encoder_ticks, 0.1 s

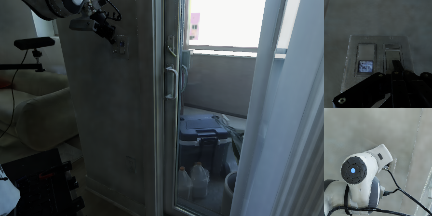R joints 29 -10 5 -129 -6 159 11, 537 355 448, 56 31 -77, -45 89 3, 1. Camera 187 -580 521, 52 75 -41, 82 -57 -1
2373,1936,2104,582,1982,3861,2177,1

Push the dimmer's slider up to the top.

2376,1904,2101,566,1991,3856,2171,0
